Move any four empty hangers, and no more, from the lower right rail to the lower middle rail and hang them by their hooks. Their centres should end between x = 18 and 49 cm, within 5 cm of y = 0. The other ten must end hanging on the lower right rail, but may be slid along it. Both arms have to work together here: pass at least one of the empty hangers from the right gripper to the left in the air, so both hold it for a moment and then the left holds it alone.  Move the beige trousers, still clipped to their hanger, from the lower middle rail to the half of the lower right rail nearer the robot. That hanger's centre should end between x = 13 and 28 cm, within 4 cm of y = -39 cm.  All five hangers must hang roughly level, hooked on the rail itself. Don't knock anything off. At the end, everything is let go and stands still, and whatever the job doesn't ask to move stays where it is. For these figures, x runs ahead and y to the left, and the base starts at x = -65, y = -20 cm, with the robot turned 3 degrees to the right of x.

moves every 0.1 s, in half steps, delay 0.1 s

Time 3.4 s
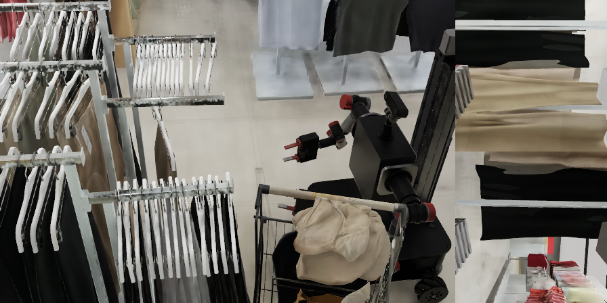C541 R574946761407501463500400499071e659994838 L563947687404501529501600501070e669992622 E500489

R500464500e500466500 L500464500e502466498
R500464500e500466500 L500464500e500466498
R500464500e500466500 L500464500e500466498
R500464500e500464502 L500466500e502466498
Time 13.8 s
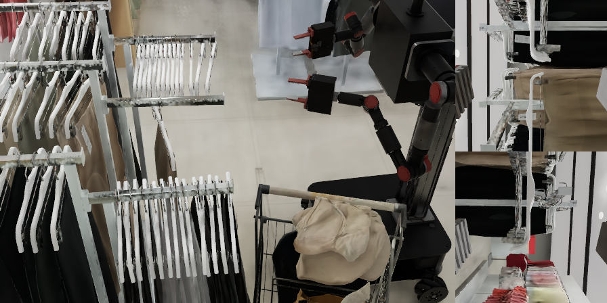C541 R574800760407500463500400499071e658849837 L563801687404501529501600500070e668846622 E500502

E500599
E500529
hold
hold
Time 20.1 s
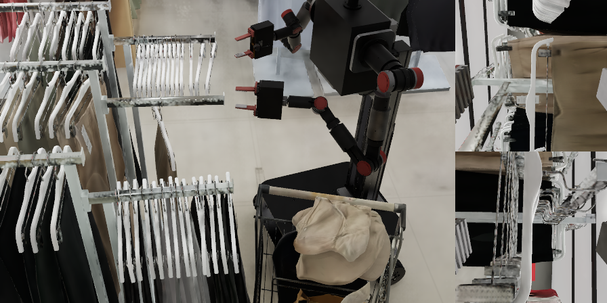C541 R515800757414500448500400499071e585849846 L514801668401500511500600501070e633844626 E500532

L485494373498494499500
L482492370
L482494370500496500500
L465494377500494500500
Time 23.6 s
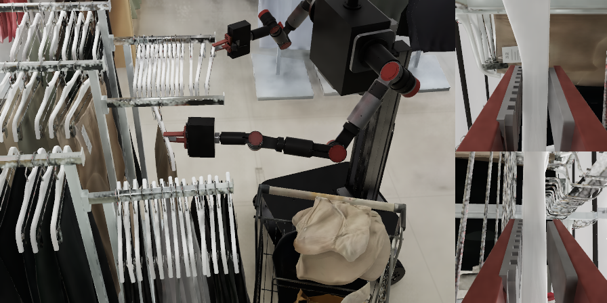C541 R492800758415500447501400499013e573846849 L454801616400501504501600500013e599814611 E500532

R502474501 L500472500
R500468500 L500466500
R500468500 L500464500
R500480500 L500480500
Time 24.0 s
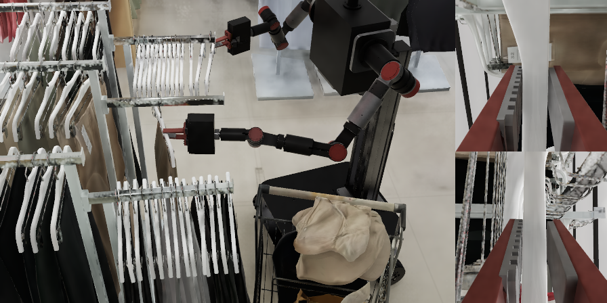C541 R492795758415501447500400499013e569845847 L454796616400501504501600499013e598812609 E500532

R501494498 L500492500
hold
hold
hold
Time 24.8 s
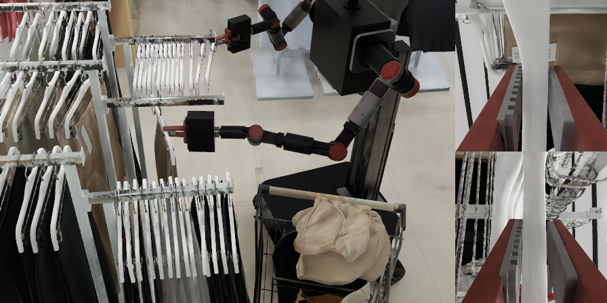C541 R492794758415500447500400499013e568845845 L454795616400501504501600500013e598810608 E500532

hold
hold
hold
hold
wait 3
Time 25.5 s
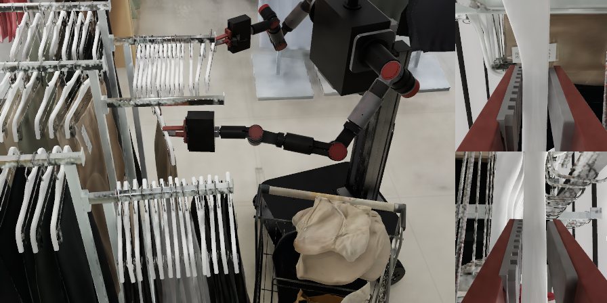C541 R492794758415500447500400499013e568845845 L454795616400501504501600500013e598810608 E500532

hold
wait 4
L523500499
L546500501500504500490
L565504501500506500490
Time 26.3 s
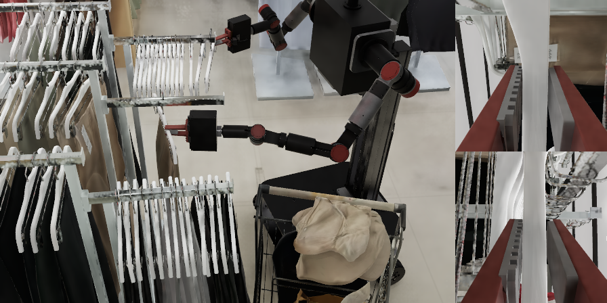C541 R492794758415500447500400499013e568845845 L457794616400501505501600500013e601811606 E500532

L575502502500506500490
L580504501500506500490
L580504501500506500490
L576506500500506500490
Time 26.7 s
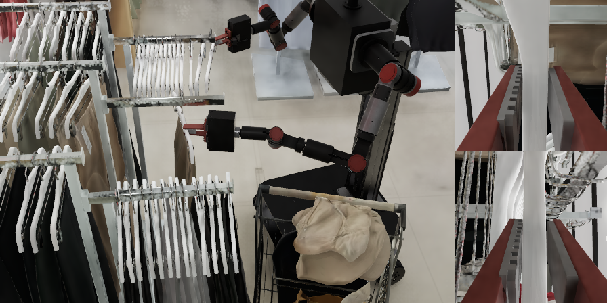C541 R492794758415500447500400499013e568845845 L473794617400500510500600501013e614814596 E500532

L571504501
L569502502500504500490
L568502504500506500490
L569504502
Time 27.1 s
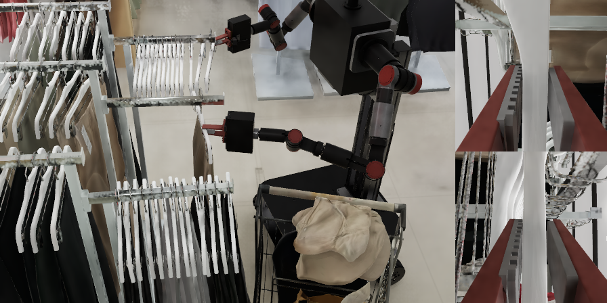C541 R492794758415500447500400499013e568845845 L488794617401499513500600501013e628815590 E500532

L567504501501504498490
Re510504495 L567504501
Re512504496 L569504502498504499490
L570506504
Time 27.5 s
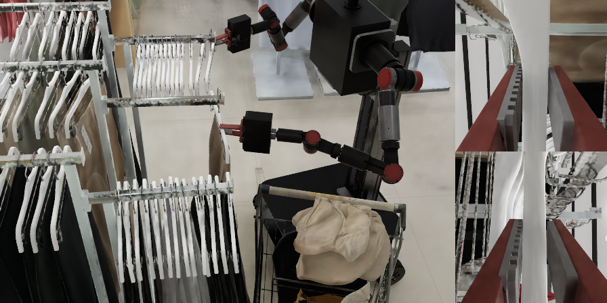C541 R492794758415500447500400499013e569845844 L502794618401500516500600501013e642814586 E500532

L571506507
L552532526501504498490
L532558544
L515570556500504500490
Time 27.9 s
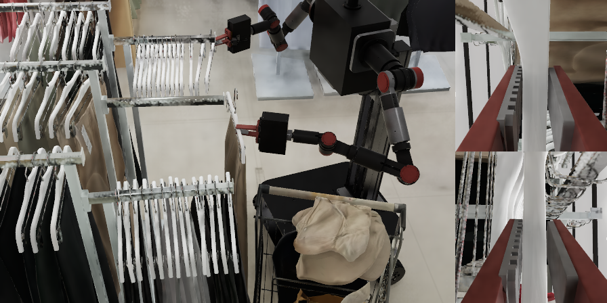C541 R492794758415500447500400499013e569845844 L515798622402500518500600500013e654817587 E500532

L507576561502506501490
L502578564503506499490
L502578564501506498490
L500578563
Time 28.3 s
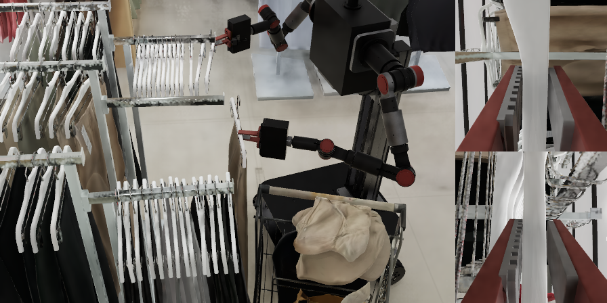C541 R492794758415500447500400499013e569845844 L516814634403500522501600501013e656831600 E500532

L498578563500504500490
R524502504500494500490 L497578565502506501490
R549504506500486500490 L497578565502506501490
R556504491500482500490 L497578565
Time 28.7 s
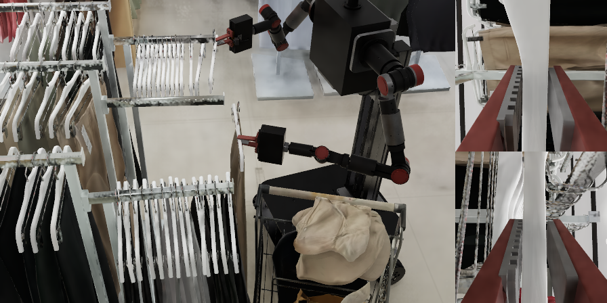C541 R496794757418500443500400500013e570845845 L516831648403500526500600500013e657841615 E500532

R554502476500482500490e518500516 L495578564500504500490
R533502433500488500490e508514444 L494572561503506499490
R512500396 L495566558
R507496378498496499490 L497554547500504500490
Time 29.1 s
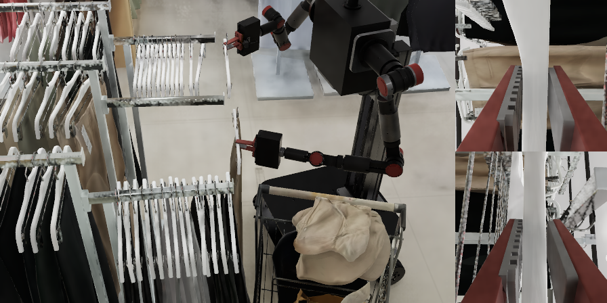C541 R504795748423500436500400499013e573846844 L515847662404500530500600500013e657848631 E500532

R508494374 L496544537
R509494372499496502490 L498522518
R509496372 L500504506
R506496374500496500490
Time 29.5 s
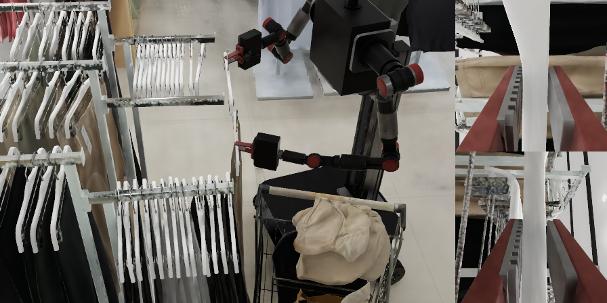C541 R505795722425500434501400499013e573847818 L514854668405500531500600500013e657850639 E500532

R509494372498494499490e495472408
R508494374
R508494374499496502490
R509494372500494500490
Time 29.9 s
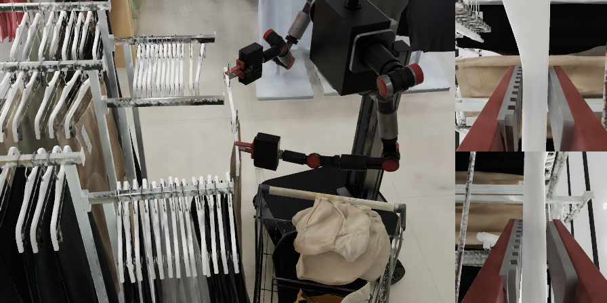C541 R506795695427500432500400500013e573841798 L514854668405500531500600500013e657850640 E500532

R508494374
R508494382499496502490
R508494389
R506494413
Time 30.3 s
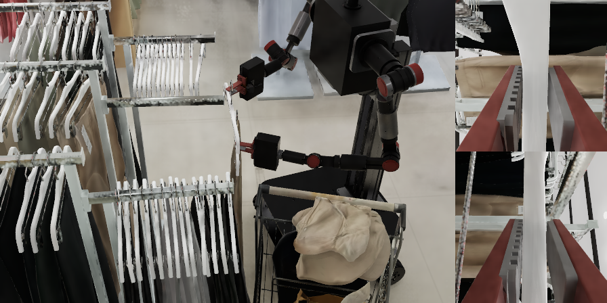C541 R507795669429500430500400500013e574832782 L514854668405500531500600500013e657850640 E500532

R507492435500496500490e485460463
R504494468e480478485
R501496492
hold
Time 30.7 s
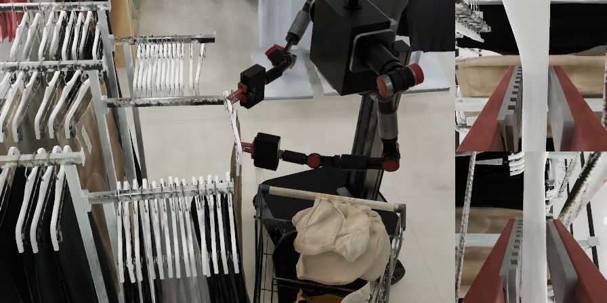C541 R507795658430500429500400500013e572825775 L514854668405500531500600500013e657850640 E500532

hold
hold
hold
hold
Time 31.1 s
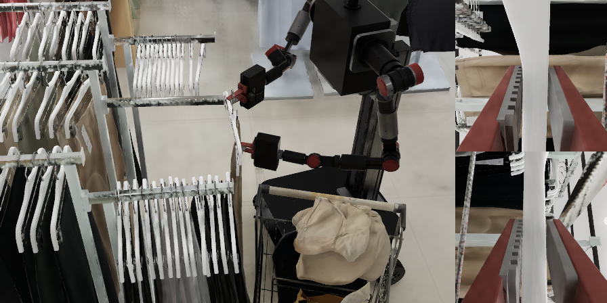C541 R507795658430500429500400499013e572825775 L514854668405500531500600500013e657850640 E500532

hold
hold
hold
hold
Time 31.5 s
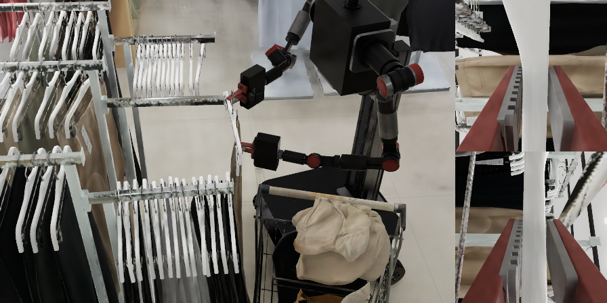C541 R507795658430500429500400499013e572825775 L514854668405500531500600500013e657850640 E500532

hold
hold
hold
hold
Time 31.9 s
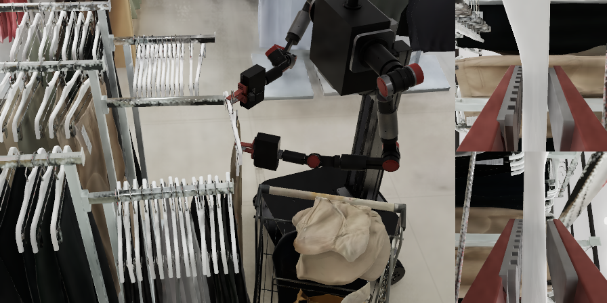C541 R507795658430500429500400499013e572825775 L514854668405500531500600500013e657850640 E500532

hold
hold
hold
hold
hold
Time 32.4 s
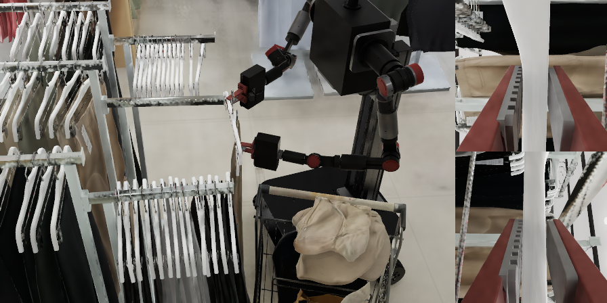C541 R507795658430500429500400499013e572825775 L514854668405500531500600500013e657850640 E500532

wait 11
R484498499
R468496496
R453496497
R442498497
R437498498
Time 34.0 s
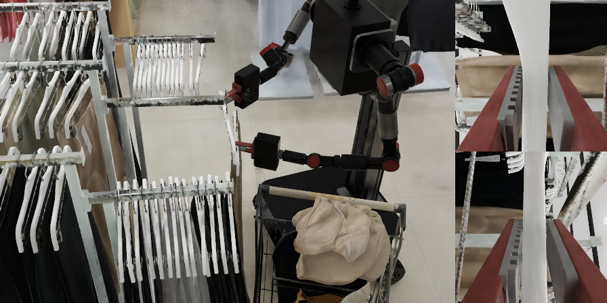C541 R500794657430500428500400500013e567822774 L514854668405500531500600500013e657850640 E500532

R437496498
R435498497
R435498499
R437498498
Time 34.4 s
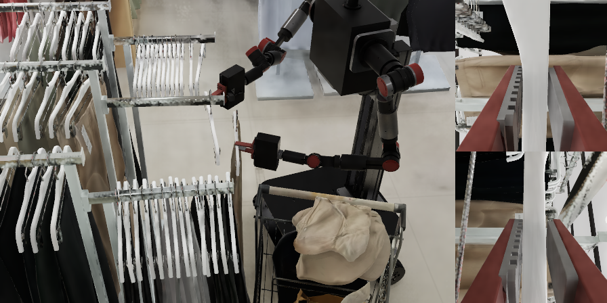C541 R487794656430500428500400500013e559818774 L514854668405500531500600500013e657850640 E500532

R437498498
R449502500
R462508500
R481516500
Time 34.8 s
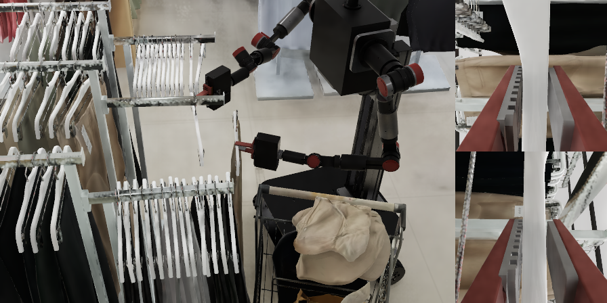C541 R475795656430500429500400500013e553813774 L514854668405500531500600500013e657850640 E500532

R493522502e516508497
R497526501e520512496
R499526502
R500514500500500500521
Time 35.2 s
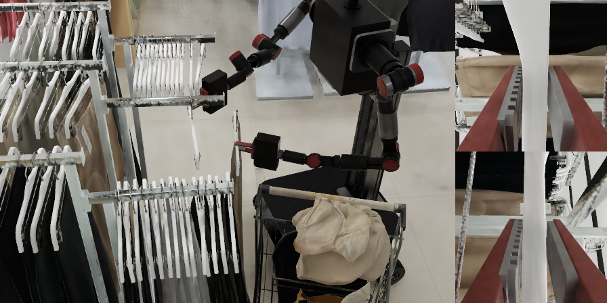C541 R473800657430500429500400500013e554813774 L514854668405500531500600500013e657850640 E500532

R500506500500500500521
R500502500500500500515
hold
hold
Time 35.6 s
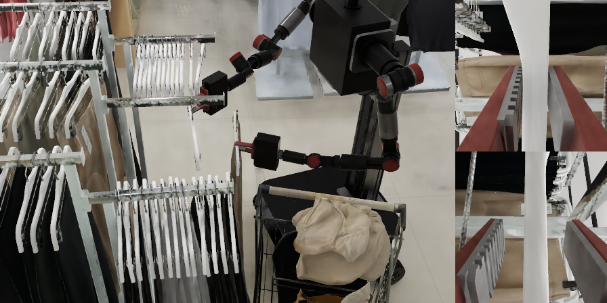C541 R473801657430500429500400500033e555814774 L514854668405500531500600500013e657850640 E500532

hold
R527500503
R554500503500498500500
R577498511
R588496521
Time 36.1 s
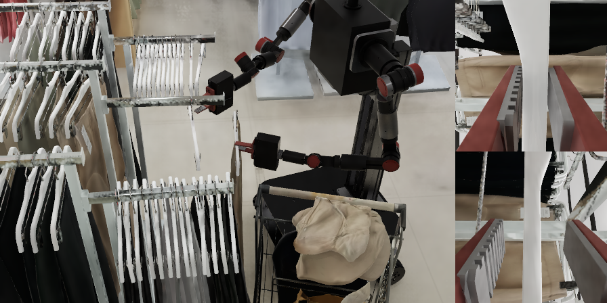C541 R481800657431499428501400500033e559819776 L514854668405500531500600500013e657850640 E500532

R587496544
R584496564501502498500
R550504597501508498500
R521504619500510500500
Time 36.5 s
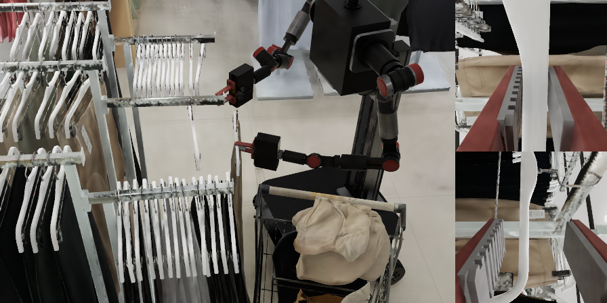C541 R498798668430499429500400501033e570831783 L514854667405500531500600500013e657850640 E500532

R505508630503512499500
R502506632501510498500
R500506631500510500500
R500508631502510501500
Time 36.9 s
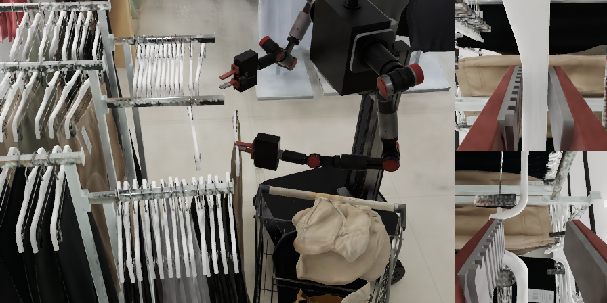C541 R500799695425499434500400501033e576842798 L514854667405500531500600500013e657850640 E500532

R500506631502510501500
R500506633500512500500
R500504633501512498500
R498504630503512499500e505512599
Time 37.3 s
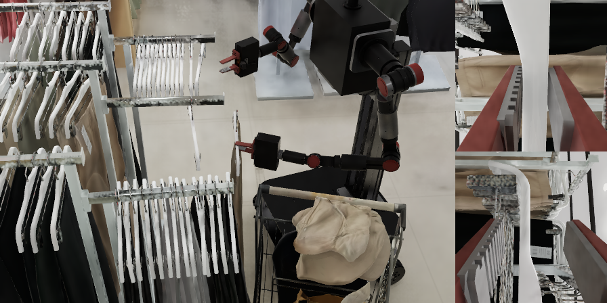C541 R500799723419499441501400501033e579848817 L514854667405500531500600500013e657850640 E500532

R492504624502508501500e492504611
R488504618
R487504595
R487504571
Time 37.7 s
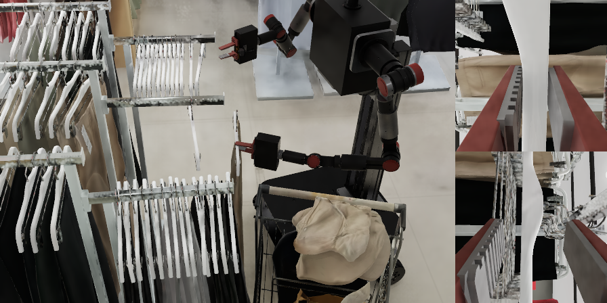C541 R499800749417500445500400500033e579849838 L514854667405500531500600500013e657850640 E500532

R492502537
R497502509
R500500500
hold
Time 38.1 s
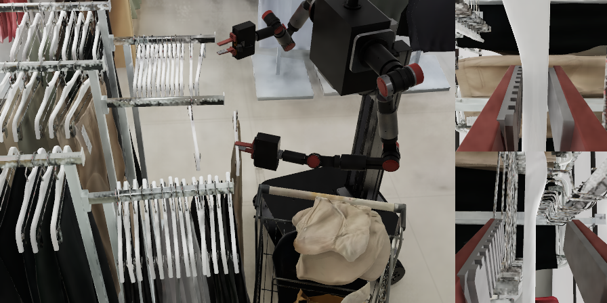C541 R497800756417500445501400499033e578847848 L514854667405500531500600500013e657850640 E500532

hold
R484500505
R465500511
R454498516
R455496515
R459496509
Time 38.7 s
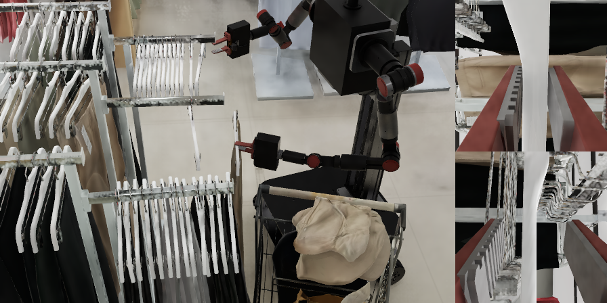C541 R490800758417500445500400500033e573845851 L514854668405500531500600500013e657850640 E500532

R465498505
R465498503
R465498503
R480498502500500500467
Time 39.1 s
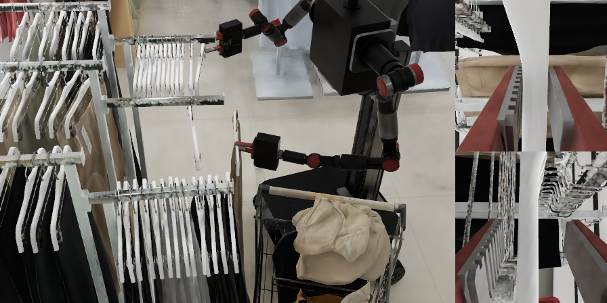C541 R483800759417500445500400500033e569843852 L514854668405500531500600500013e657850640 E500532

R496498501500500500467
R500500500500500500477
R500498500500500500488
R500498500500500500488
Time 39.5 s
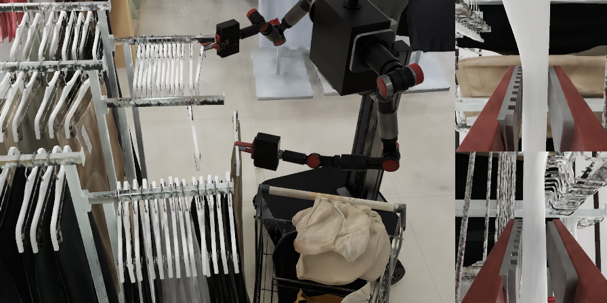C541 R481800759417500445500400499013e567843852 L514854668405500531500600500013e657850640 E500532

R500500500500500500488
R500486500
R500474500
R500468500
R500470500
R500480500
